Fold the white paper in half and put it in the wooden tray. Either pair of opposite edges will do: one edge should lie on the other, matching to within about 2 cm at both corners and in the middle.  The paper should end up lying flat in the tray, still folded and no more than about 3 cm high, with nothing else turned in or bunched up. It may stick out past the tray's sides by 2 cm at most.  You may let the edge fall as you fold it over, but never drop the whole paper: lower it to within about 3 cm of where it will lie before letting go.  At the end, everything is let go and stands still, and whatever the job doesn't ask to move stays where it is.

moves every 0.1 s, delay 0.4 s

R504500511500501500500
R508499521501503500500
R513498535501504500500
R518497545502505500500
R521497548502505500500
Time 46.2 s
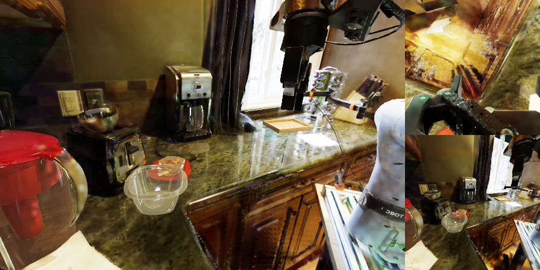C523 R547528345495597478443479420089e670465345

R524496548502505500493
R526497547502505499493
R527497548502505499494
R522497536502503499500
R522497536502503500500
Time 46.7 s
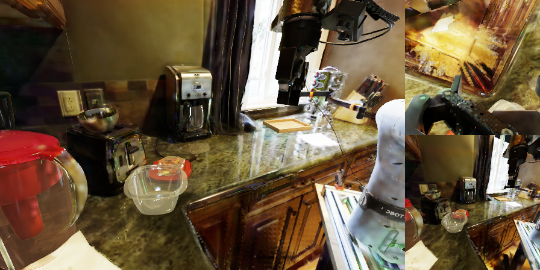C523 R550527357494598479438480424088e672466344

R523497538502503499500
R526498543502504499500
R523498535502503499500
R524497535502503499495
R525497536502503499495
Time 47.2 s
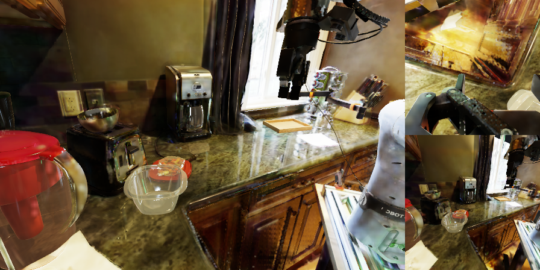C523 R556527372493598481433481429081e674468342

R528496541502504499495
R524496534501503500500
R525495534501503499500
R527495536502503499500
R530494541502504498500
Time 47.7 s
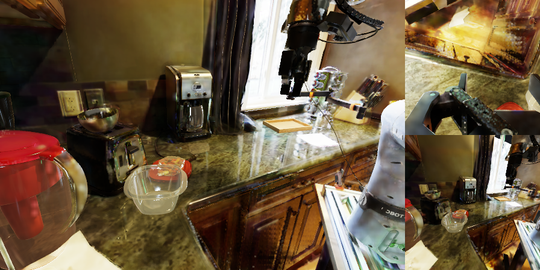C523 R563526386492598484428483433076e674469340

R525493533502503499500
R526492533501503499495
R528492535501503498495
R531492540502504498500
R526493533501503498500
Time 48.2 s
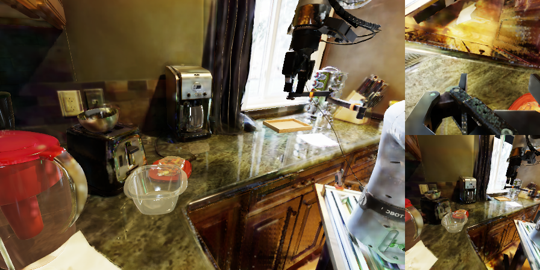C523 R571527399492599486424484437076e675469338

R527493533501503498500
R529493535501503498500
R533493539501504497500
R528493532500503498500
R530493532500503497494
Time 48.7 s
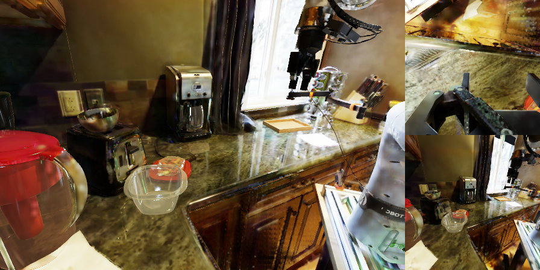C523 R579526410491599488420485442070e674470337

R532493533501503497494
R536493537501504497495
R530494530500503497500
R532494530500503497500
R534494531500503497500
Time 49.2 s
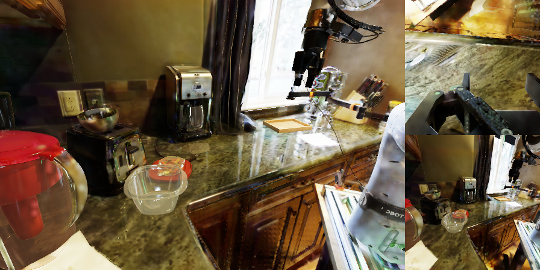C523 R589525421491599490417487447067e673469337

R539493535501504497500
R533493528500503497500
R535493528500503497495
R537494528500503497495
R542494532500504497500
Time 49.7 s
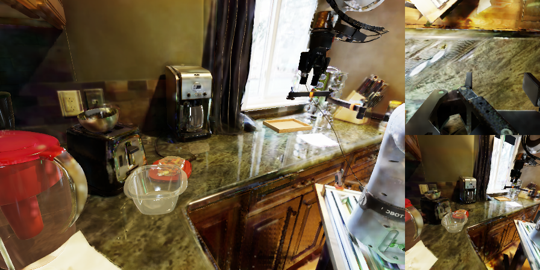C523 R599524432491599492413488452064e671468337

R535494526500503497500
R536494527500503497500
R537495528500504497500
R542495532501504497500
R535496527500503497500
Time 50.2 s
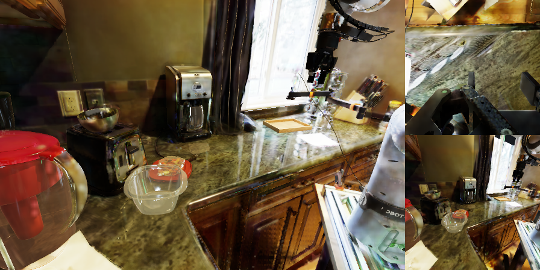C523 R611523442492599494410490457059e670466338

R536497528501503497494
R537497531501504497494
R541498535501505497495
R534498530501503498500
R535499532502503497500
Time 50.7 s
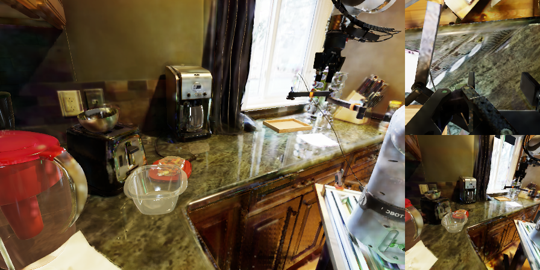C523 R622523450493600494408491463059e668465341

R536501534502504497500
R540502538502505496500
R534501531501503497500
R534503532501503497495
R534504535501503496495
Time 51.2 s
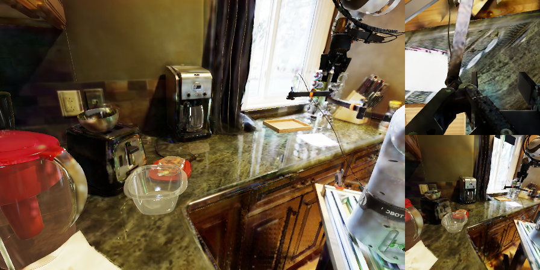C523 R634523459493600495406492468053e665463344

R537507538502504497495
R530505532501503497500
R528509533501503497500
R526512535501504498500
R527516539501505498500
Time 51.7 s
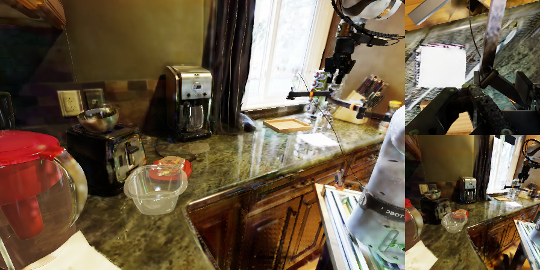C523 R645526468495600497404494474048e662461350

R521512532501503499500
R520517530501503498494
R518522530501504498494
R519529531501505498500
R516523525501504498500
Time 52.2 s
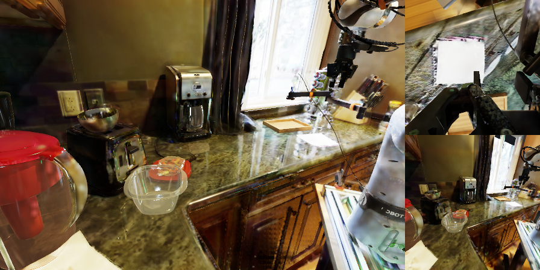C523 R656532478497600498402497480048e657458358

R516526523501503497500
R515530522501503497500
R516536523501504498500
R514531518501503497500
R515534516501502496500
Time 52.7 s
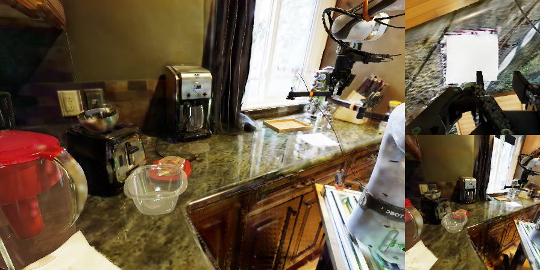C523 R662542486498600499401498487042e649457368

R514538515501500496500
R514543515
R516536512500499497500
R518539511500500496500
R516541511500499497500
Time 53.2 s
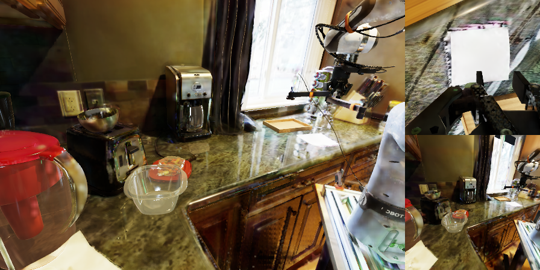C523 R665554491498600500400498491042e636457378

R513544511
R512538509
R511534508
R508529508
R506525508
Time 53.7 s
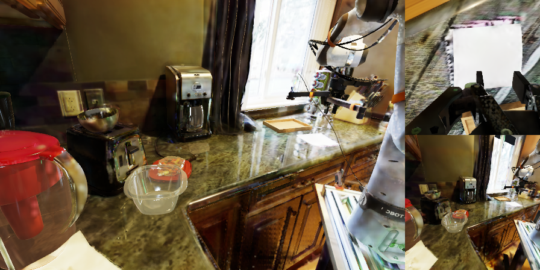C523 R668568494499600500400499491042e623461390

R505521507
R505517506
R504514506
R504512506
R503511506
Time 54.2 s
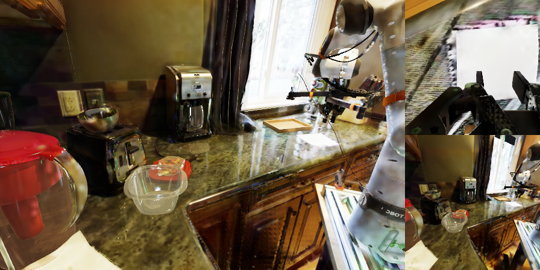C523 R670580495501600498400501491042e618466398

R503510506
R503510506
R502508506
R502505505
R502503505
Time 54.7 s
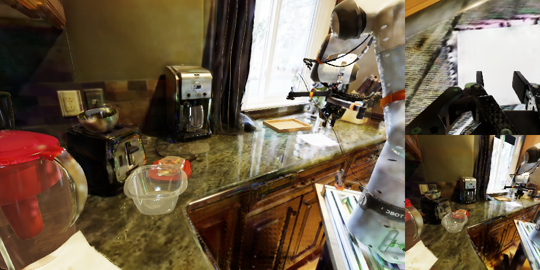C523 R671585496501600498400501491042e617469401

R501501505
R501500505
R501500505
R501500504
R500500503
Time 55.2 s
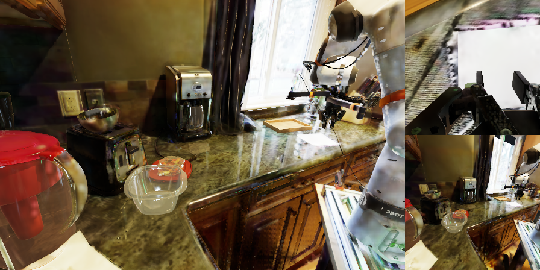C523 R672587496501600498400501491042e617470403

hold
hold
hold
hold
hold
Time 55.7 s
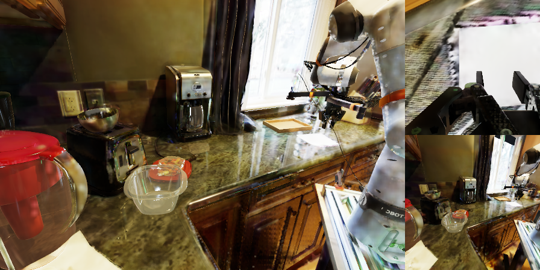C523 R672587497501600500400500490042e617470403

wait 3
R507502505
R514505509
R523510515500501500500
R531516519
R534524521
R535530522497501499500
R526536517496501499500
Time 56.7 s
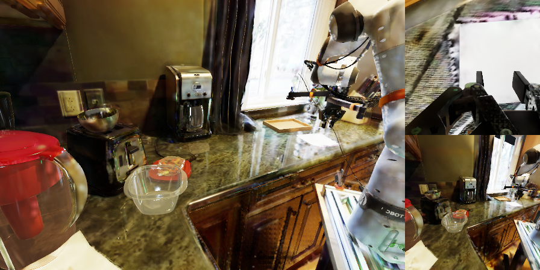C523 R673587499499600501400500490042e618471405

R517539512496500499500
R508537507496500499500
R503533504497500499500
R502525503
R503519503
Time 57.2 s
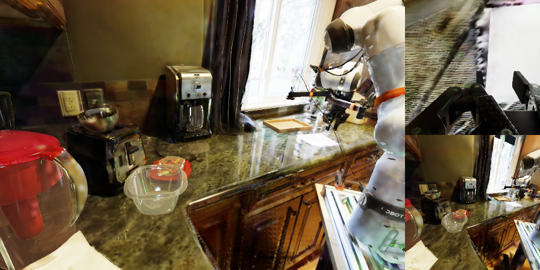C523 R684594505499600503400499493042e621478414

R503512503499499499460
R504507502500499499460
R504505502500499499460
R503504502500500499471
R503504501499500499480
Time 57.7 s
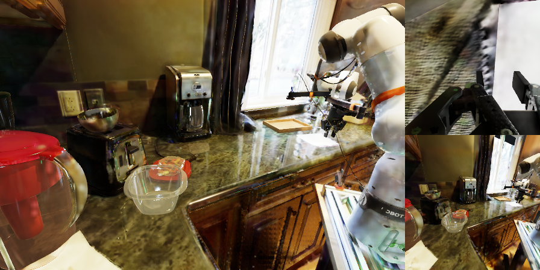C523 R684604506499600500400499493041e621484419

R503504501499500499490
R503504501499500499492
R502504501499500499492
R501503500500500500492
hold
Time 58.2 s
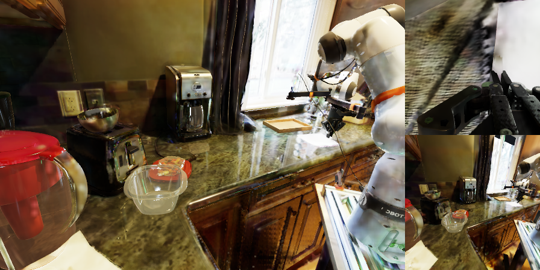C523 R685604506499600501400499492008e622484420

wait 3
R499494500
R497487499
R494469499
R490452498
R486432494
R480417491
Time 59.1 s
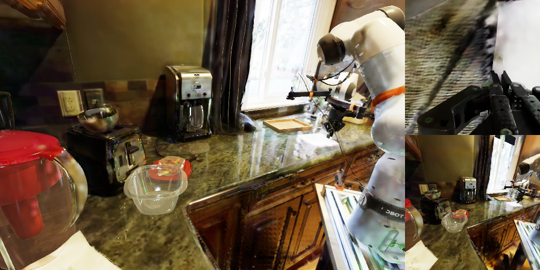C523 R685605507500600500400500492008e622485420

R477410488498502501492
R480433486498502502492
R481436484497502502492
R485447483497508501492
R487449484496515500492
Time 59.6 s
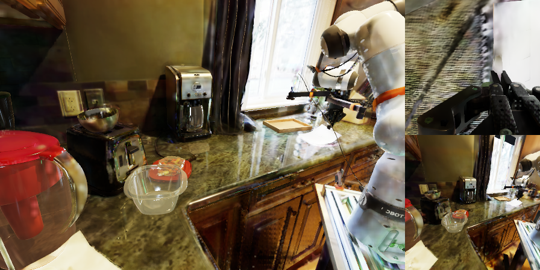C523 R683589510501600502400502490008e621479415

R486455488497521500492
R485461491497525500492
R484469495496528500492
R483474499496529500492
R482479503496529499492
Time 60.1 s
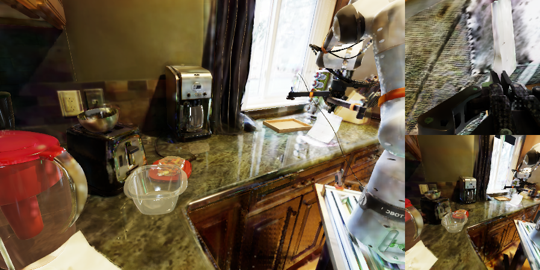C523 R678567509500600503400500497008e622470405

R482482506496529499492
R483486509496530498492
R483489512496530498492
R483492515496531499492
R482494516496531499491
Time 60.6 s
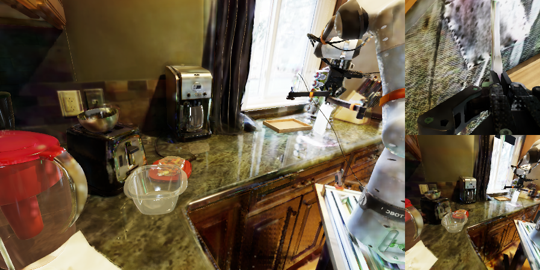C523 R672557512498600504404497528008e621469403

R483495517496531499492
R483495518496530498491
R484495518496530498492
R485496518496531498491
R485496519497531499491
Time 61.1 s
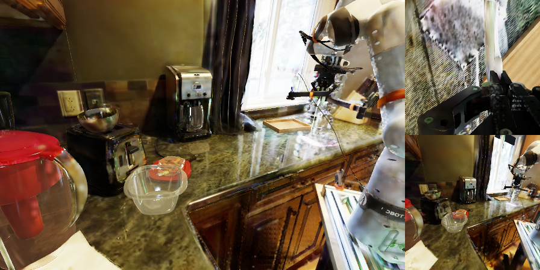C523 R664554519498600503419497559008e617472406

R485497519497531499492
R491496512497523499492
R491496511497521499491
R491496510497520499492
R490495510497520499491
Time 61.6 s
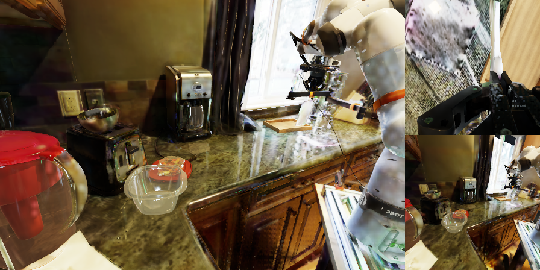C523 R657554527499600502444497583008e614478413

R493495506497515499491
R493496505497513499491
R494496504498513500492
R493496504498513500491
R493495503498513500492
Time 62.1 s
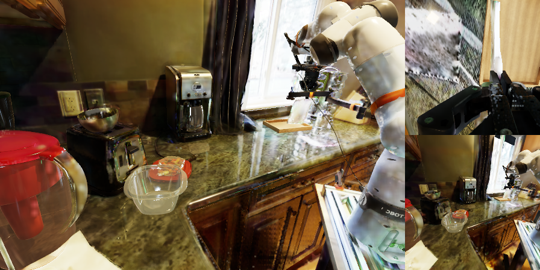C523 R653555533499600502465498594008e613484418

R492495503498513500491
R492495503498512500491
R493495501498509500492
R495494499498507500491
R497494497498505500492
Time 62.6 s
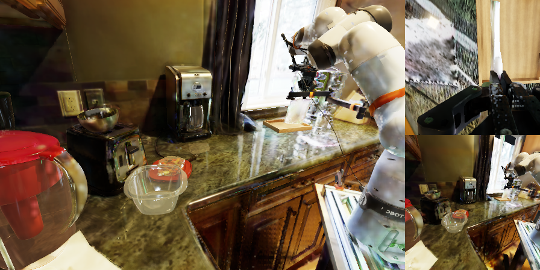C523 R651555536500600502476498597008e613487420

R498494496498504501491
R498494495498504501492
R497494495497504501491
R497494496498503500491
R498496498
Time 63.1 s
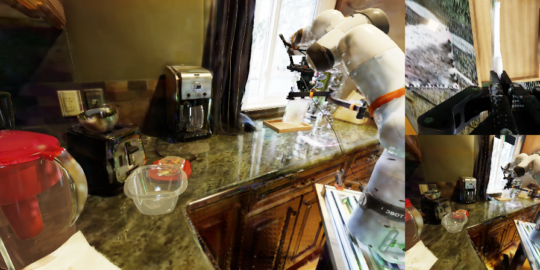C523 R650556537500600502482498598008e613488421

R499498499
hold
R502501499
R502501499
R502501499
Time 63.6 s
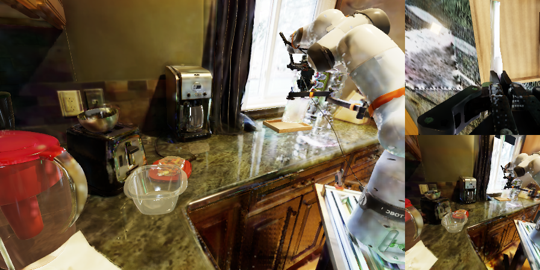C523 R649554537499600500485500599008e614488421

R502500499
R502500499
R502499499
R502499499
hold
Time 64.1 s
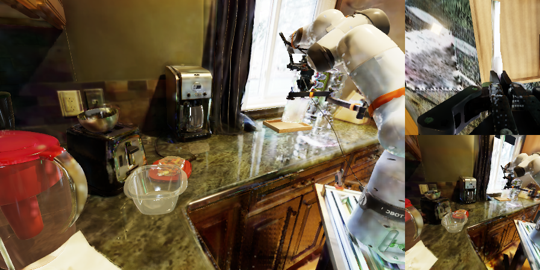C523 R649554536500600500485500599008e613489422

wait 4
R495509506
R490518512500499500492
R485529522500498500491
R482537530501497500491
R486533530
R489534534
R490533538
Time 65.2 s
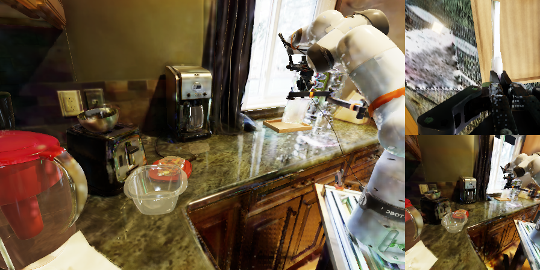C523 R648556537500600499485501599008e614490422

R491527534
R491532533
R490537531
R489532526
R492537517
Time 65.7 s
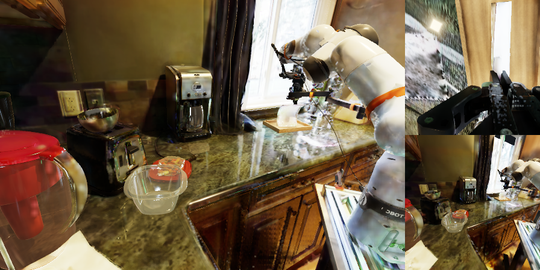C523 R644567545502600498482502598008e615499428

R494542508
R494534504
R496534497502500503492
R498532491502500503491
R498531486502500503491
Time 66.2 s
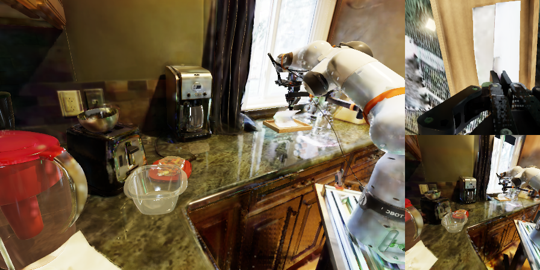C523 R643579552503600498482502598008e620510434

R496522486501499504492
R495518486501499505491
R495513487502499505491
R495511489502499505491
R494511489502499505491
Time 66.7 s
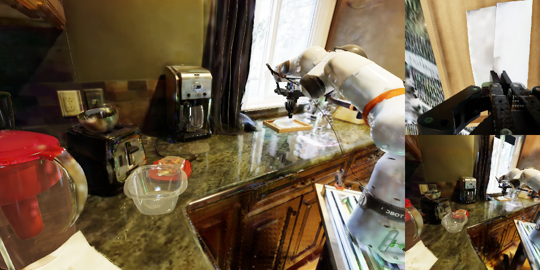C523 R645592551504600498483502599008e617513435

R493510490502499505491
R493509491502499504491
R493508492502499504491
R493508492502499504491
R494507493502499505492
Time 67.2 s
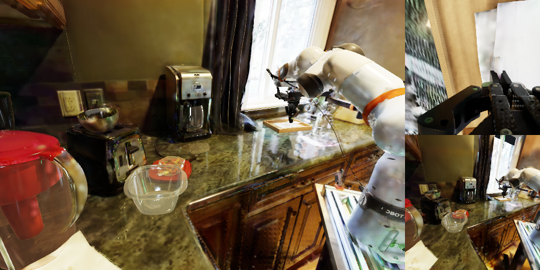C523 R646598548504600498483503599008e614511434

R493505494502499505491
R493502495502499505491
R492500496502498505491
R492499497502498505491
R491499497502498505492
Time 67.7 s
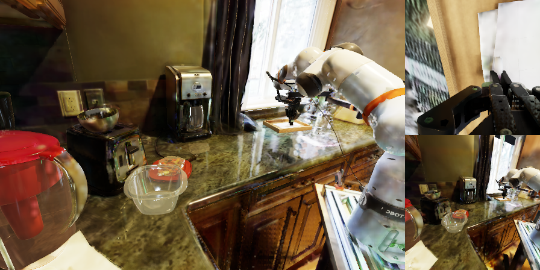C523 R646601546505600498484503599008e613511433

R493500497502499504491
R496501496
R498501497
R500502498
hold
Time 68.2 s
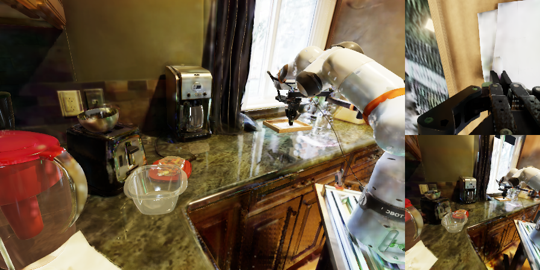C523 R645601546502600499482501598008e612510433

R502501501
R502500502
R501500502
R501500502
R501500502
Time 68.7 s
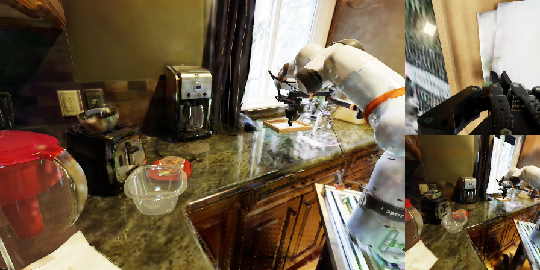C523 R644601545500600500482500598008e612508432

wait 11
R501502500499500499519
R500502500499500499520
R500501500499500499519
R500501499499501500511
hold
R501499498
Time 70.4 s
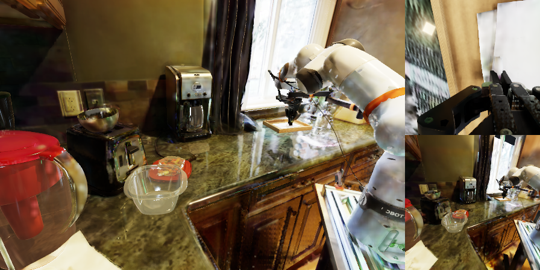C523 R644601545500600500482500598013e612508432

R500498498
R499498499
R499499499
hold
hold
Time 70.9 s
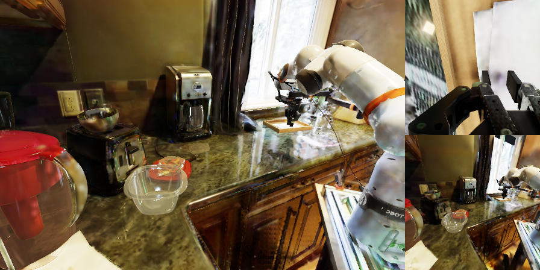C523 R645601545500600500482500598028e612509432

hold
R500494499
R500488499
R500471499500499499520
R501456499500499499520
R500443498500500500536
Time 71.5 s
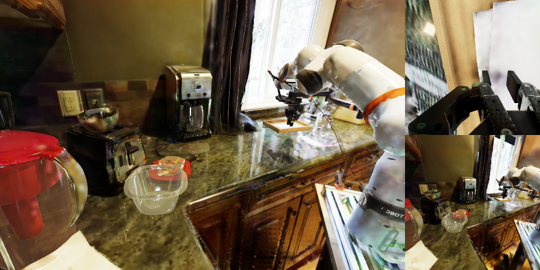C523 R644601545500600499483500598028e612509432

R499436497500500500526
R499452496500500501517
R500471495500500500508
R501489495
R502499496
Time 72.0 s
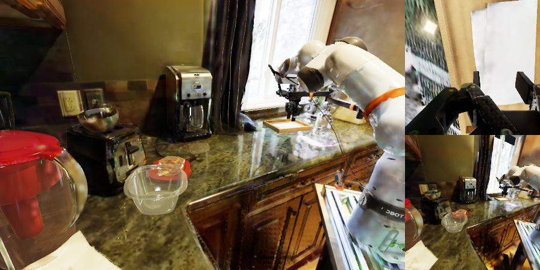C523 R644591546501600500482500598053e613506431

R502502496
R501502496
R501502497
R500502497
R499501498
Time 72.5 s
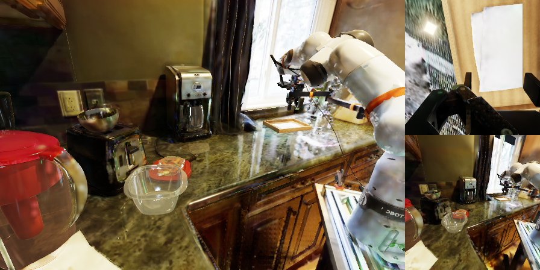C523 R644581546500600500482500598066e614502430

R498501499
R498500500
R498499500
hold
hold
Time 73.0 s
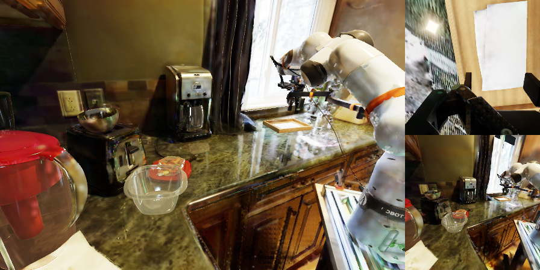C523 R645581545501600499482501598066e614502429

R500498501
R500498501
hold
hold
hold
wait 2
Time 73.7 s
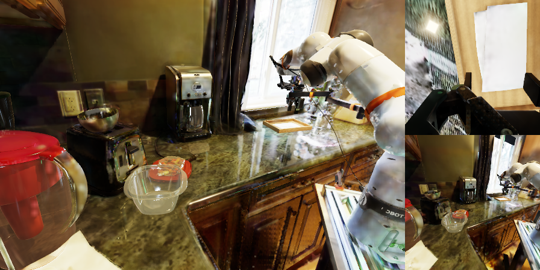C523 R644581545501600499482501598066e614501429

hold
hold
hold
hold
hold
